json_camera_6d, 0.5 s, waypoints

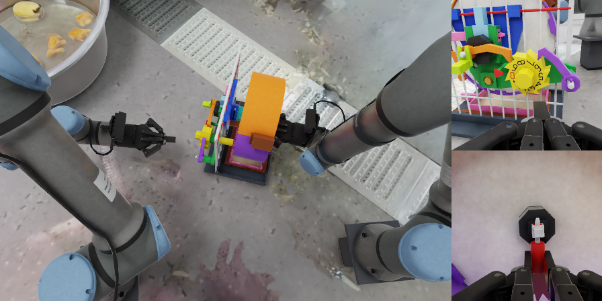R 105 -85 889, -97 -24 4, 22 -82 53, 14. L -172 -35 868, 99 8 15, -3 95 -31, 1. Camera 973, 3 -34 -94
{"right": {"position": [0.105, -0.085, 0.889], "rotation": [0.096, -0.522, -0.848, 0.223, -0.819, 0.529], "gripper": 0.014}, "left": {"position": [-0.172, -0.035, 0.868], "rotation": [0.168, -0.302, -0.938, -0.028, 0.950, -0.311], "gripper": 0.001}}

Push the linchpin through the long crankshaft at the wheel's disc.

{"right": {"position": [0.105, -0.086, 0.888], "rotation": [0.096, -0.520, -0.849, 0.225, -0.819, 0.527], "gripper": 0.054}, "left": {"position": [-0.172, -0.035, 0.868], "rotation": [0.168, -0.302, -0.938, -0.028, 0.950, -0.311], "gripper": 0.000}}
